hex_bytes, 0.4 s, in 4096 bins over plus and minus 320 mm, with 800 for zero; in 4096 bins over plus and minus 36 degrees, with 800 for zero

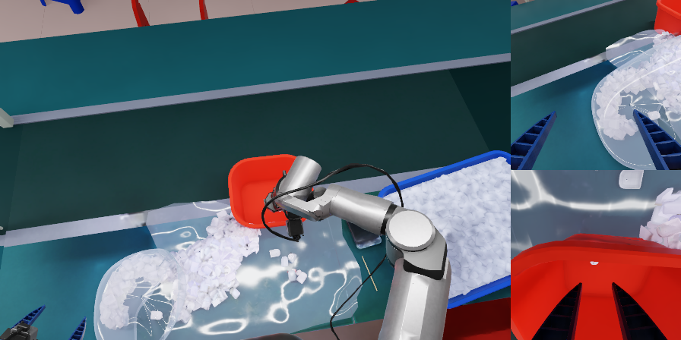R 83 1012 361, -4 99 17, -98 0 -21, 38. L -465 908 36, 18 57 80, 97 4 -25, 102. Camera 1115, 0 90 43, 100 0 0

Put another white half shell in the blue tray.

9508936A57F589E81E9E7800800800800800800000
